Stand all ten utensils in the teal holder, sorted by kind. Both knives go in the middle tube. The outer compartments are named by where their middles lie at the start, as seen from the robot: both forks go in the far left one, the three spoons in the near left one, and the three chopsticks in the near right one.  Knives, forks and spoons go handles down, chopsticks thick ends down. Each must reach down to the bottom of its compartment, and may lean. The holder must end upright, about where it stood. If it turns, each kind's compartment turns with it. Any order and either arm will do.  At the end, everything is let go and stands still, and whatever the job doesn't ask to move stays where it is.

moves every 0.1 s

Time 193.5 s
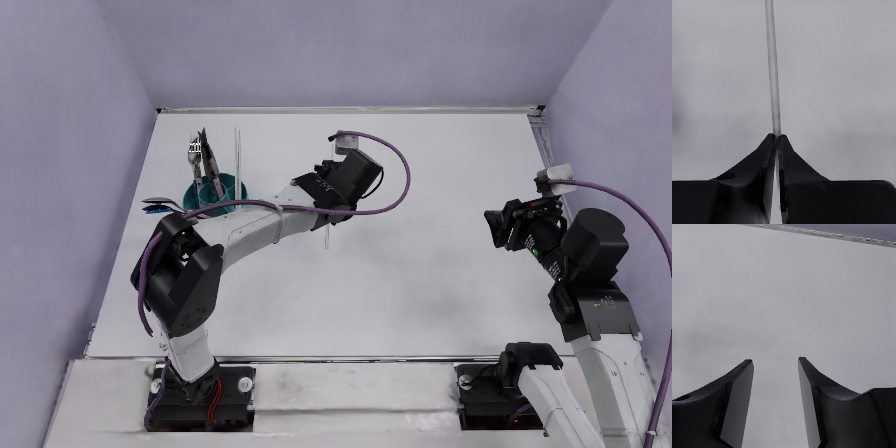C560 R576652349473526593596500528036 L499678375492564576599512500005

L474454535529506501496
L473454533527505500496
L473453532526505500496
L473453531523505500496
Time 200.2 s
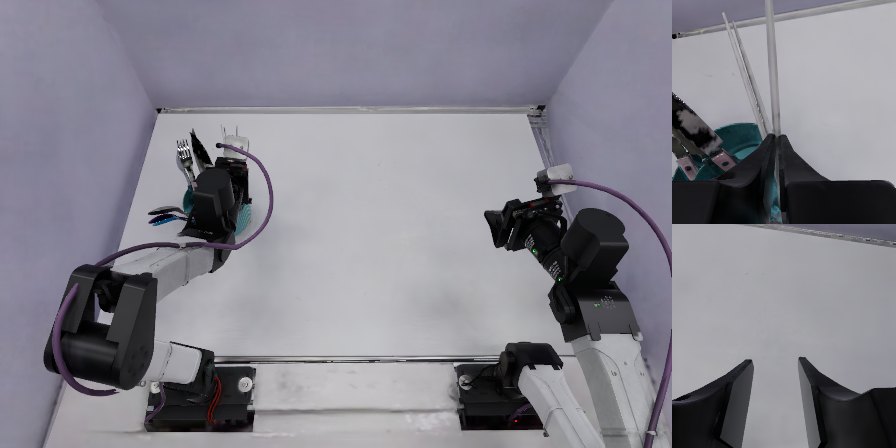C560 R576652349473526593596500528036 L447673387498525597599515498005

L501505502
L501504501
hold
hold
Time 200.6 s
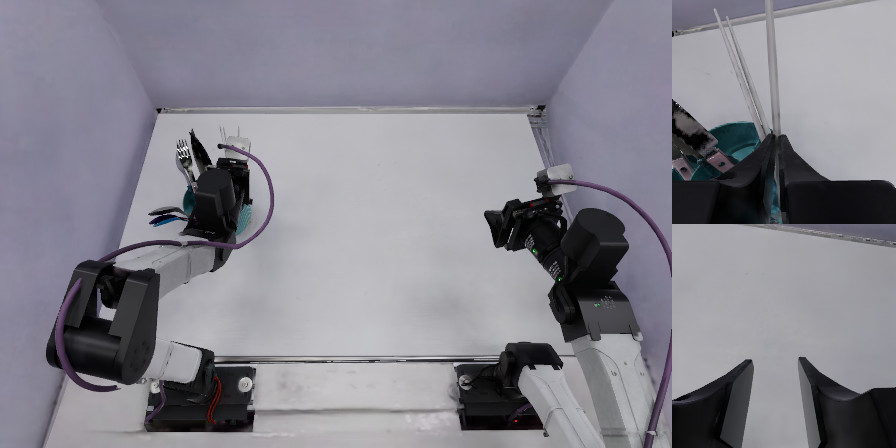C560 R576652349473526593596500528036 L447674387498526597599516498005

hold
hold
hold
L500500500499500500532
L500500500499500500532
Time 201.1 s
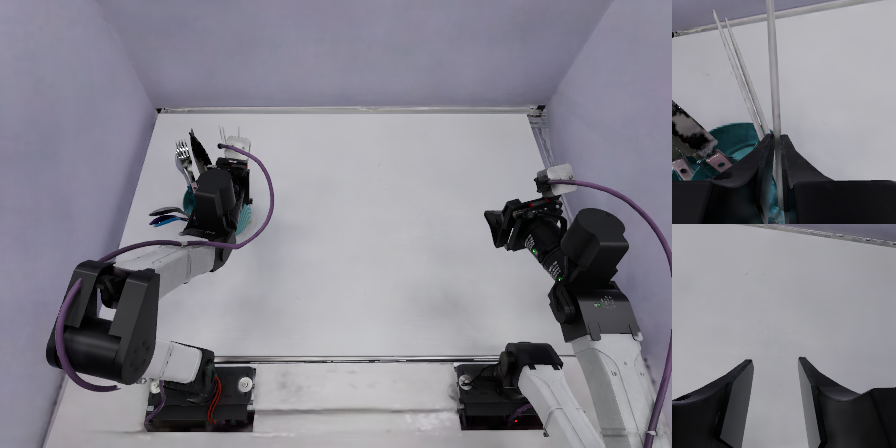C560 R576652349473526593596500528036 L447674388498525597599516497021

L500500500499500500528
hold
hold
hold
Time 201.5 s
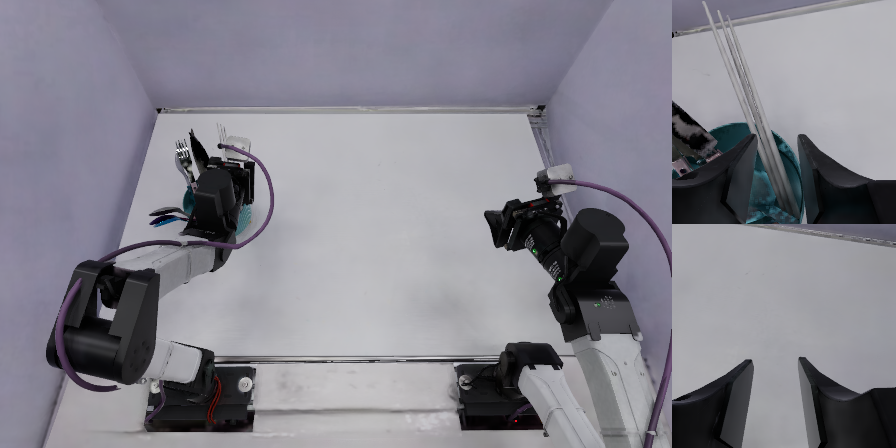C560 R576652349473526593596500528036 L447674388498526597599516497036

hold
L499489492
L497478484501501500500
L494469474502501499500
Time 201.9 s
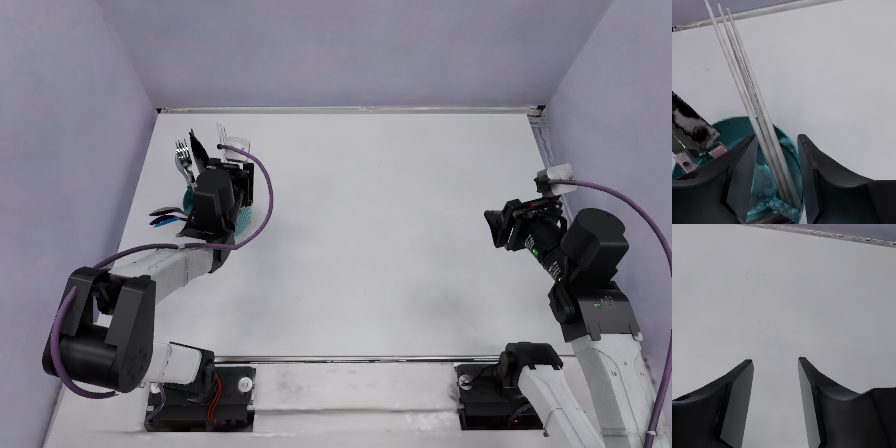C560 R576652349473526593596500528036 L447672385499527596599516497036

L490464469505501498500
L486476464503501497500
L483492462500502497500
L483500461498503497500
